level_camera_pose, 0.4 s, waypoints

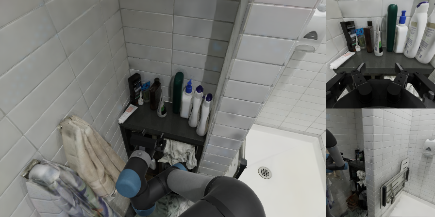R -43 717 497, 23 34 91, 97 2 -25, 72. Camera 924, 0 74 67, 100 0 0
R489679374523534591597502475072

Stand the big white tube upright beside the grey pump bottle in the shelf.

R489684385523531592597500476072
